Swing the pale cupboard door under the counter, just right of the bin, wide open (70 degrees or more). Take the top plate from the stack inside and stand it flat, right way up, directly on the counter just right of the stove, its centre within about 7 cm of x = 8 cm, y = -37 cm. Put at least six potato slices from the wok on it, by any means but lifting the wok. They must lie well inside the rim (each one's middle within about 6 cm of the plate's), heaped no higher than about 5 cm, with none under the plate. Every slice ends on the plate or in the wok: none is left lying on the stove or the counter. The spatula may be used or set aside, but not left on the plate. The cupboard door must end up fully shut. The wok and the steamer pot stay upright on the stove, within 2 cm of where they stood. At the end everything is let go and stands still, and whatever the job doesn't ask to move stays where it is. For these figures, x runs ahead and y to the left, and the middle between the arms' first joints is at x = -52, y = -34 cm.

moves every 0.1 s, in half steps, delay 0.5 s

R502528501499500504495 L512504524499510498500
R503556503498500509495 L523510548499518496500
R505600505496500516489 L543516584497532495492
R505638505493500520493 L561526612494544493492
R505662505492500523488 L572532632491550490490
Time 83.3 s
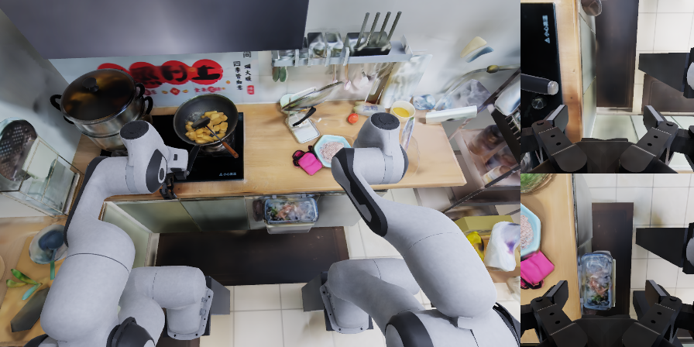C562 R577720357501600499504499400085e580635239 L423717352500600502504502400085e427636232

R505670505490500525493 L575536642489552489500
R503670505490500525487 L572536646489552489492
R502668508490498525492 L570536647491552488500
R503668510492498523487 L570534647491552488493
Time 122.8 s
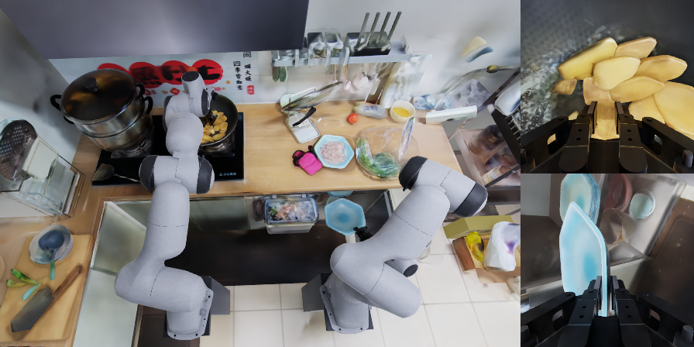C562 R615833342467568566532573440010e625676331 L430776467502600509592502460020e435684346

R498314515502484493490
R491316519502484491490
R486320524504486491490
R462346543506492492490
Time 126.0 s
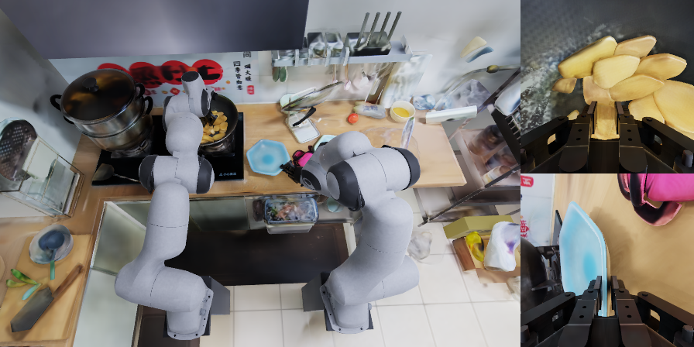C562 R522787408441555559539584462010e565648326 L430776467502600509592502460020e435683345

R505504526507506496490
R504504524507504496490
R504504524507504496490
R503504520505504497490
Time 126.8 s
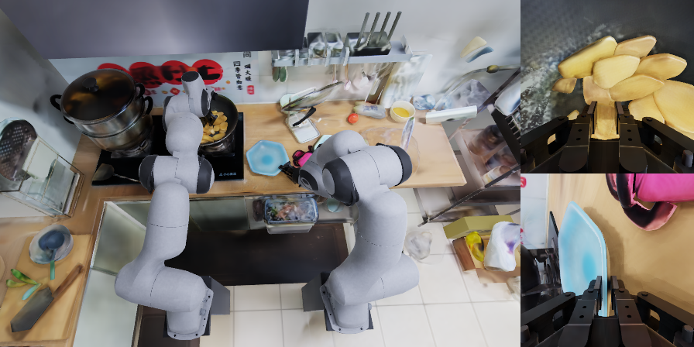C562 R521791410441554560539584463010e564651330 L430776467502600509592502460020e435683345

hold
hold
hold
hold
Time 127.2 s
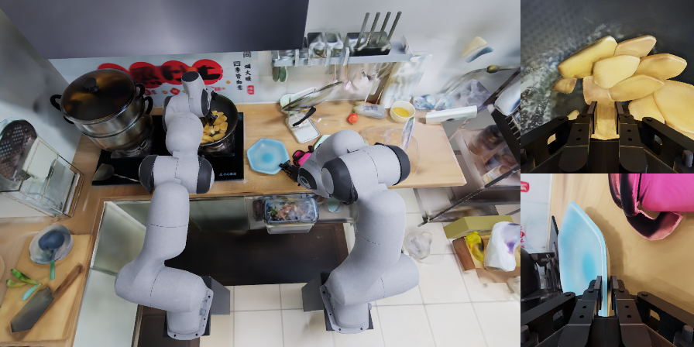C562 R522791412443554562540584464010e564652330 L430776467502600509592502460020e435683345

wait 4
R499500498498500501515 L500476500
R500500500498500501515 L499454498
R500500500498500501515 L508422492
R501502498498500501507 L514396484
R501504496 L546392457
R501504496 L574398435492500502490
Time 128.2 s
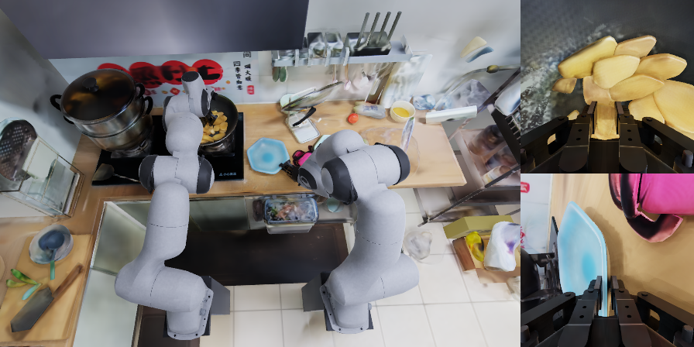C562 R522791413443554562540584464010e564652331 L430776467502600509592502460020e435683345

R514492482 L606412410489498505490
R527480468 L625422394487496506490
R541464452 L635434386487496506490
R553448441 L635440384487496506490
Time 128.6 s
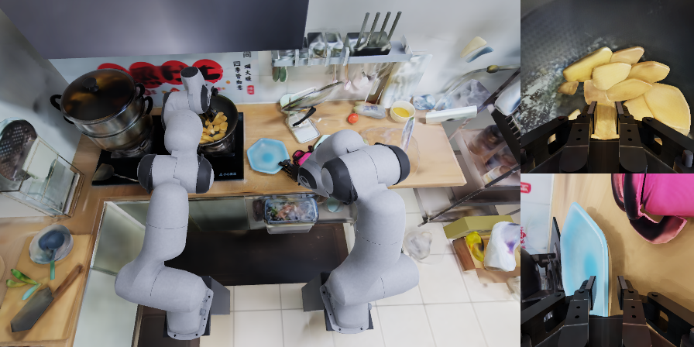C562 R522791413443553562540584464024e564652331 L433768468503599511592502460020e436679344

R568428422 L630468383487496507490
R579414407 L625492386489494507490
R597416396 L620530390491494506490
R612424390 L616556399493494506490
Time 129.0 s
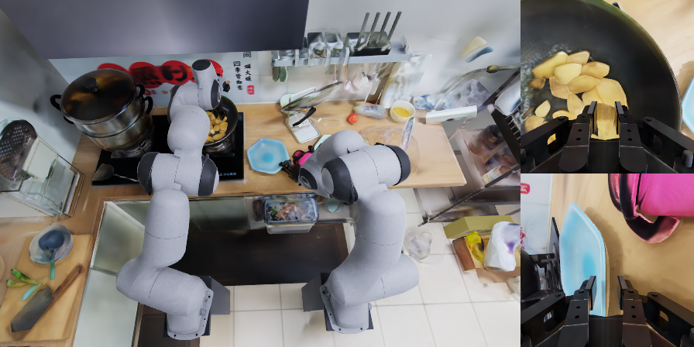C562 R523791412443554562540584463024e565651329 L451756459504600509591500458020e443667336

R625452394499496502500 L612574408495496505490
R634478403498494501500 L612580416497496505490
R637500414496494501495 L594584434500496506490
R637514422496494501495 L576588453502496506490
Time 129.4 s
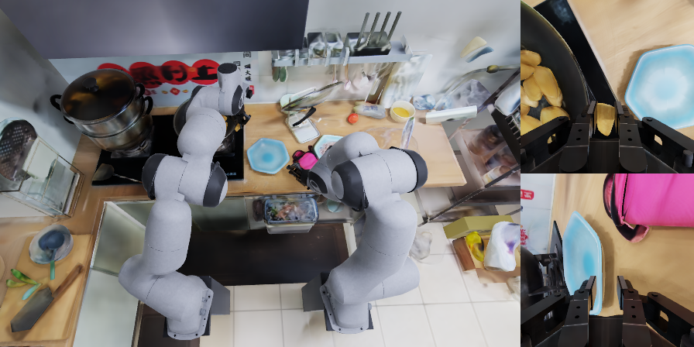C562 R533784403445555562541583462024e569644321 L475753443503600503591499458020e451659328

R634522427496494501495 L548594477503494505490
R632526430494494502500 L526600495503494505490
R629530433494494502500 L508584508503496503490
R630536435494492500500 L502568516
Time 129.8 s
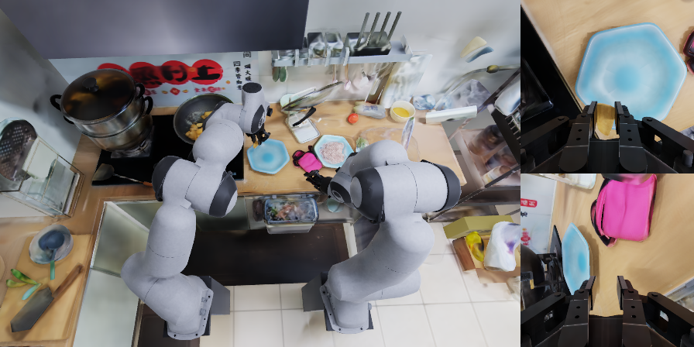C562 R553779390445557561543582462024e577636310 L495765427502600499591497458020e458658323

R630542435494492500496 L501550518
R631546439494492500500 L503538520
R634548442494492500494 L506520521504496499515
R636550443494490500500 L508508521501494498515
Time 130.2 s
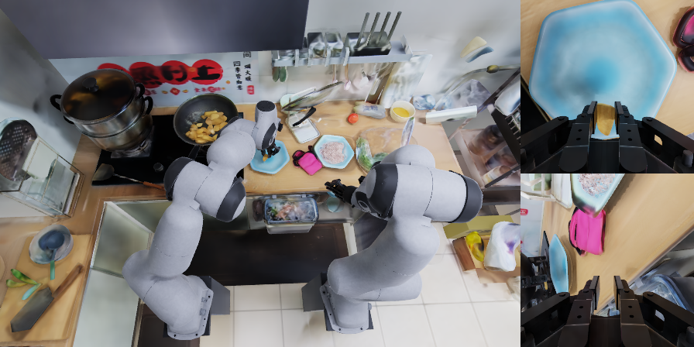C562 R578782379445560559545580460018e586636309 L504782420500600498591499458020e464662323

R638554443493490498500 L508500521501494498515
R640556442493490498500 L508496521501494498507
R640556442493488498495 L508496521
R640558442494488500495 L508496521
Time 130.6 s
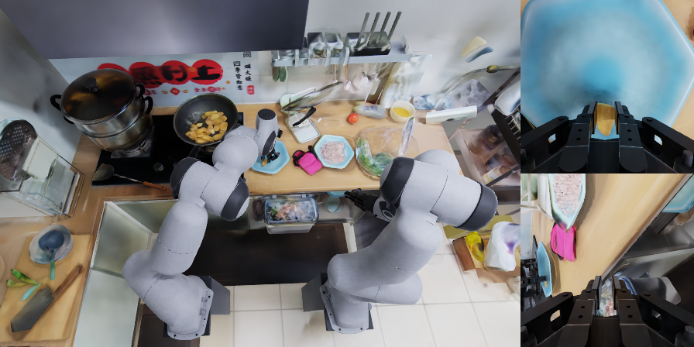C562 R597785370446562557546578459013e594637310 L503789419499600499591500458020e465666325

R639558440494488500495 L506474521
R639560438494488500500 L501454518
R639560438494486500500 L488418518
R639560438494486500500 L476384512
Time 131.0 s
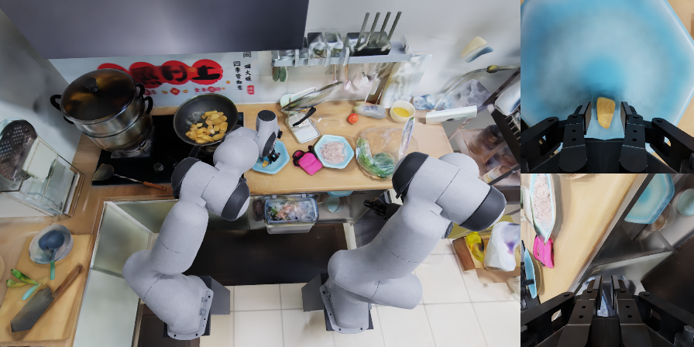C562 R619790362447565554548576456011e603642313 L503790420499600499591500458035e465666326

R635566439494486500500 L441366526500510506500
R629572439494486500500 L409362539503522512500
R600588449494486502490 L379372553506530515500
R574600458496486501496 L364384559507536517500
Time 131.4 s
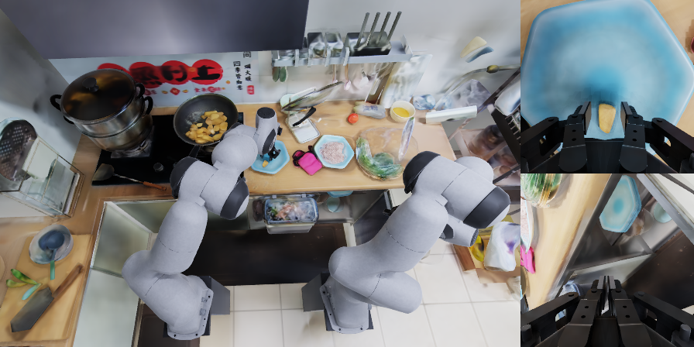C562 R641795353448568551550573455004e613650318 L504787423501600501592499460035e464666326

R536624472497488503500 L358398565507538519500
R508642483499488504500 L358404566505538519500
R492634494502490506500 L355428569508542521500
R492618500503494503500 L352448574508544521500
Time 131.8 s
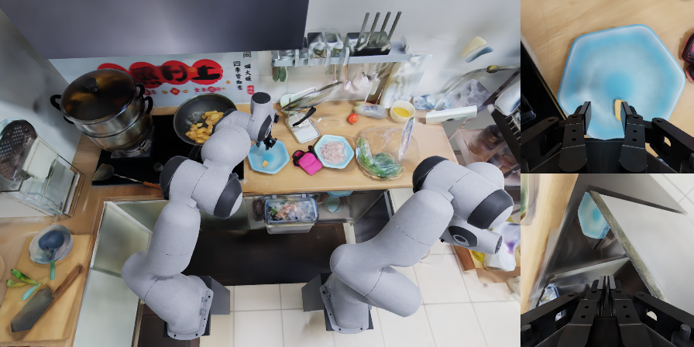C562 R662801345449571549553571453004e624660320 L497769429500600503590501457035e460660324

R498582501 L349484577508548523500
R504550501 L349510586510550522500
R509528502506498498499 L349532594512550524500
R509516502506498498499 L352546597512552524500
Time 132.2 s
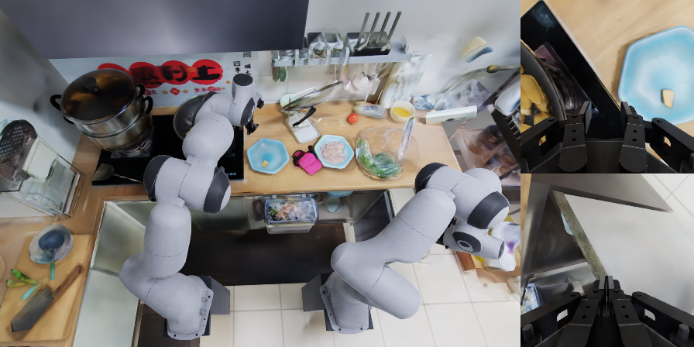C562 R668815341447572545554569453001e632672323 L476754442494599510581511443035e452656324

R504512501 L365548594512548524500
R500510500 L378544588512546522500
R496508499 L408532574509538518500
R496504499 L431524562508532514500
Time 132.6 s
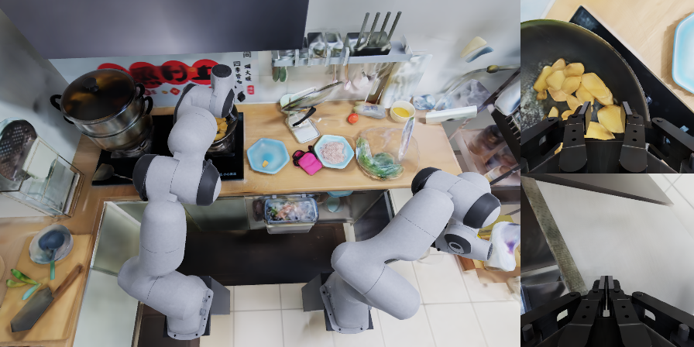C562 R667826341445571543554570453001e635682326 L453750453489598518566521428035e445657328

L464512543505522511500
L484504527502514508500
L498498515500510506500
L503496512500508506500
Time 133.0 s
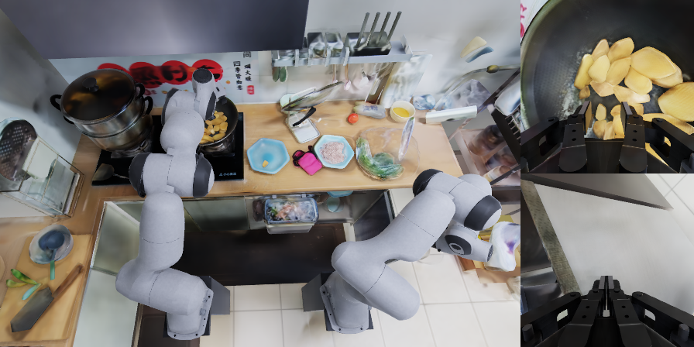C562 R668827341445571544555571455001e636683325 L431757466484595527547531417035e439663335

L500496508499508504500
L497498505499506504500
L497500503499504504500
L496502501
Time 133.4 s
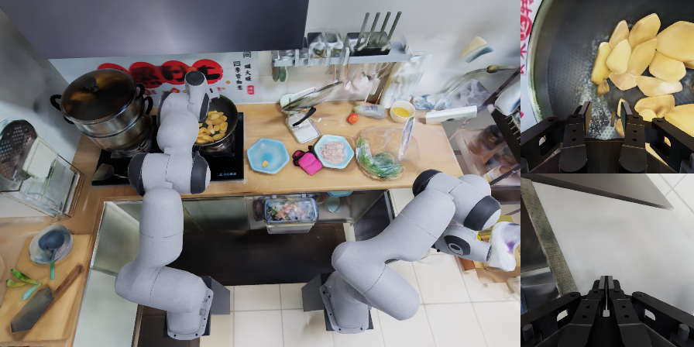C562 R668828341445571544555571455001e637684325 L424760471484594531539535415035e436668338

hold
hold
hold
hold
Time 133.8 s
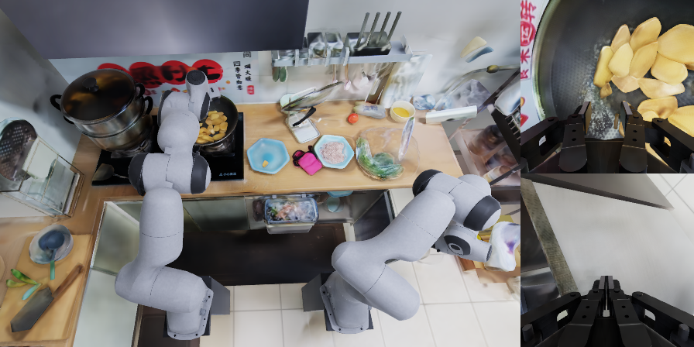C562 R668828341445571544555571456001e637684325 L425759472484593532536536414035e436668338

hold
L497518503497504503500
L492536510497510505500
L489558520496512507500
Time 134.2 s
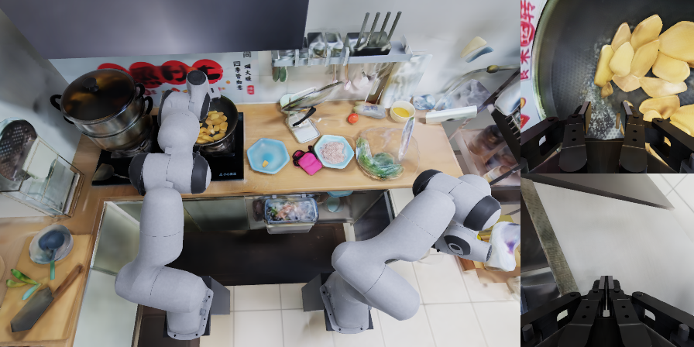C562 R668828341445570545555571456001e637684325 L425759472483593532535536414035e436669339

L487574528498514507500
L489566530499510504500
L493554529501506502500
L496534526
L499518521
L501512518
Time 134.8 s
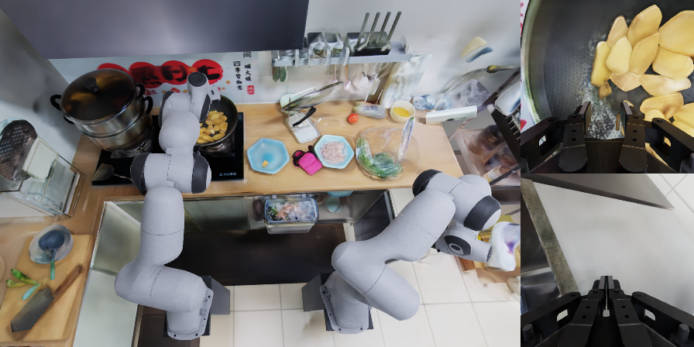C562 R668828341445570545555571456001e637684325 L423764473482594530530535411035e435672340

L502510514
L502512514
L501514512
L501510510
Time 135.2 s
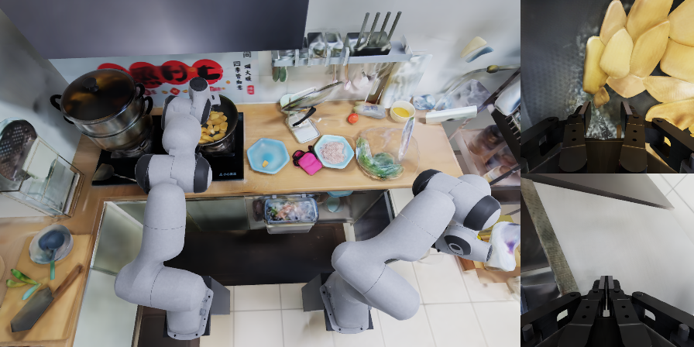C562 R668828341445571544555571456001e637684325 L421773475481594529527534410035e434679344

L502506508
L504502507
L504500507
L503500505
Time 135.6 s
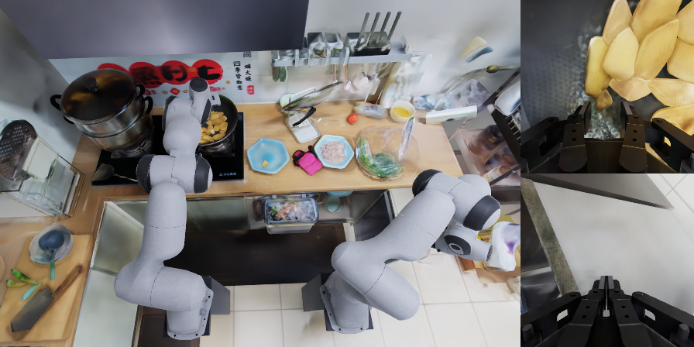C562 R668828341445571544555571456001e637684325 L421775476481594530527534410035e434681345

L503500505
L503502503
L503502503
hold
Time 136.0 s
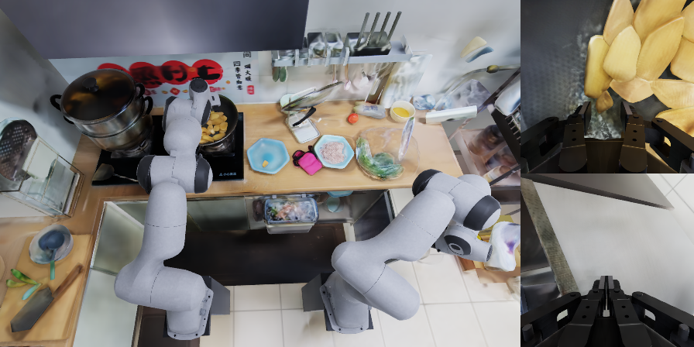C562 R668828341445571544555571456001e637684325 L421776477481594530527534410035e434683345

hold
L502500501502500499465
L502500501502500499465
L502500501502500499469
L499500498500500500479
L499500498500500500485
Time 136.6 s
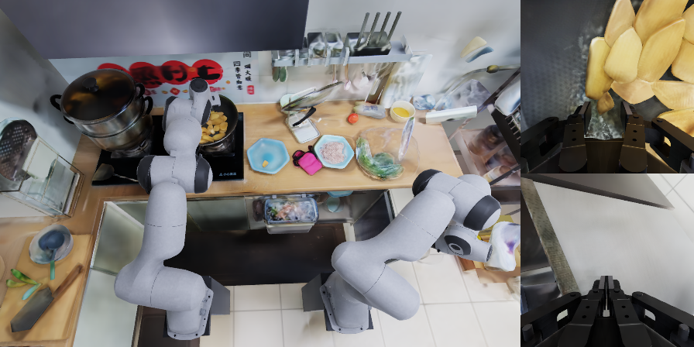C562 R668828341445571544555571456001e637684325 L421776477481593530527534410035e434683345

L499500498500500500485
L499500498500500500485
hold
hold
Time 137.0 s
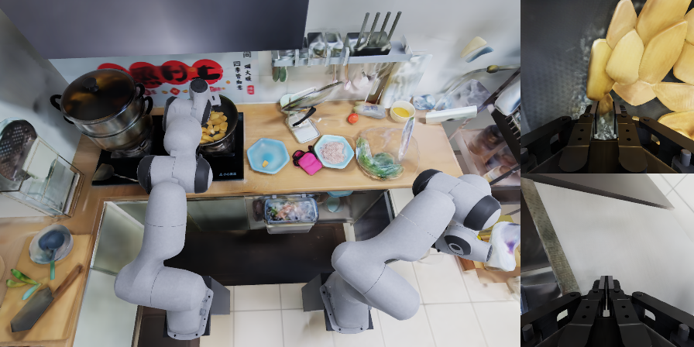C562 R668828341445571544555571456001e636684325 L421775478481593531526535410016e434683345

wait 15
R488502501 L502478493
R477502500500502500499 L503456489
R467500500 L516426481
R461500502 L528398472
R457500503501506496499 L563396450491500498490
R456500505503508495499 L595404429484500494490
R439500506503512495499 L627420409479498491490
R425498507505516495499 L649432399477496490490
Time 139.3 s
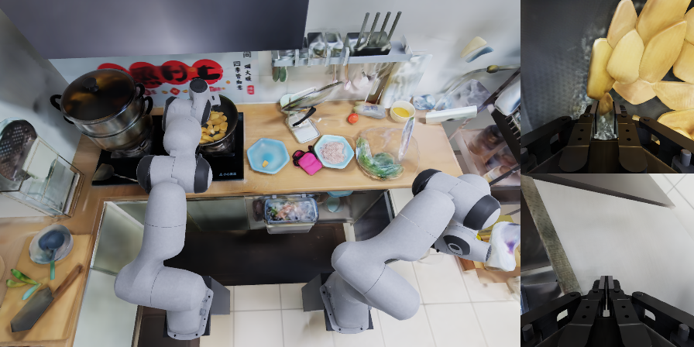C562 R666828340444570544554571455001e636684326 L421774478481593532526536410016e434681345

R404498513505520495499 L658440392476496488490
R389498517505522495499 L660442392476496488490
R377496526503524495499 L656452393476494488490
R370496534502524493499 L652460394476494488490
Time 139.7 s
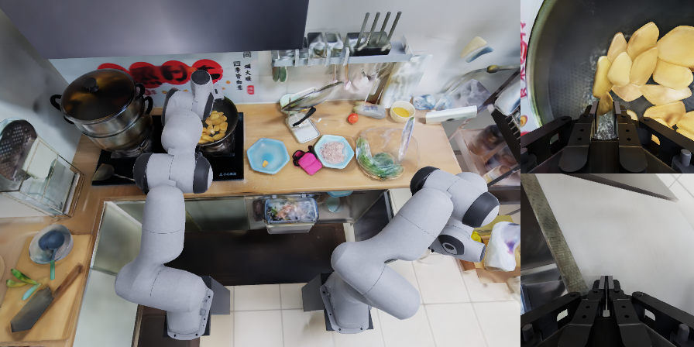C562 R660828340444570544552571453001e634681327 L430761474484594530525534409016e437672340

R372494546502526493499 L648490397479494491490
R376494556500526494499 L645516400481494492490
R384494564500524494499 L640544403482494494490
R393494572500524494499 L636562404484494494490
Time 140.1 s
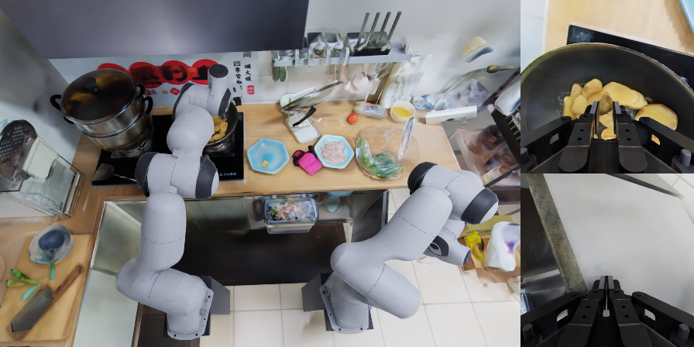C562 R648828342450570551547571448001e630677328 L455753460490597520526522406016e443663333

R406494581500524494499 L633570409484494494490
R414494589501526496499 L631574418486494495490
R429494591501524496499 L614580439491494496490
R440494593501522496499 L598588455495494495490
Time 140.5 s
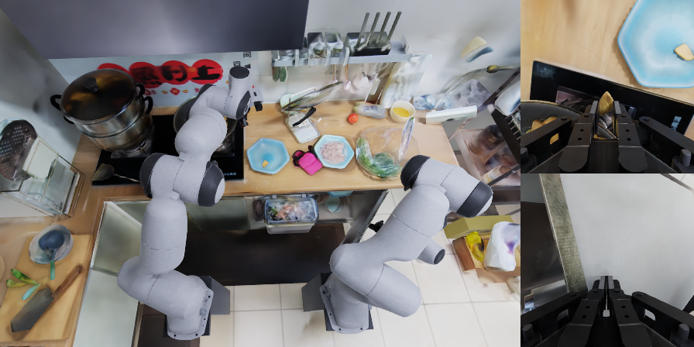C562 R629829350458570558539571441001e623672331 L479753446495599511527512404016e449659328

R458496585501520496499 L564594477497494497490
R472498582501520496499 L540598494499494498490
R488500571501516496499 L522584505500494500490
R495502561499514496499 L515566510502494499490
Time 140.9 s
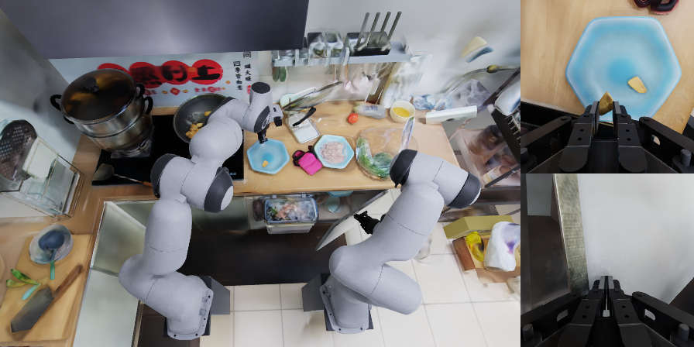C562 R614828362467570563530571436001e615669334 L500765430498600501527502404016e455660327

R500502556499512498499 L516548512
R503504551499512498499 L516534514
R503504551499512498499 L516518514502496499515
R503504551499512498499 L519506516502496499515
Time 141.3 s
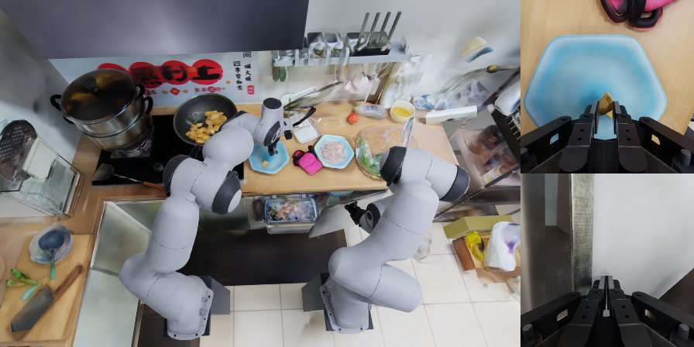C562 R605827374473570566525571434001e609668337 L509780424499600499527499404016e460665328

R505506542499508498499 L519498516502496499515
R506506531499506498499 L519494516502496499507
R508500506 L519494516
R510494485 L519494516
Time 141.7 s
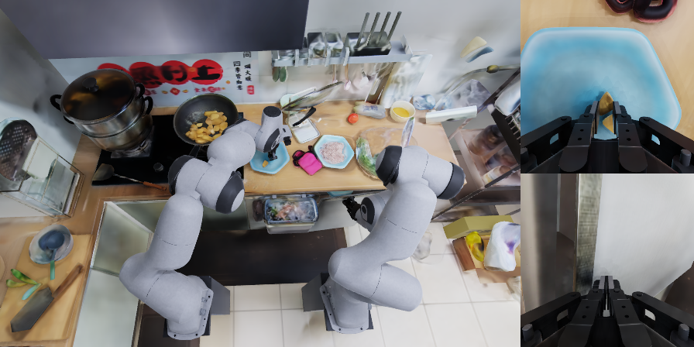C562 R604827380477570567522571433001e607668338 L509789423499600499528499404016e461670331

R512480451 L513474517
R513464424 L506454513
R514452412 L489418513
R514444412505502497499 L474388513
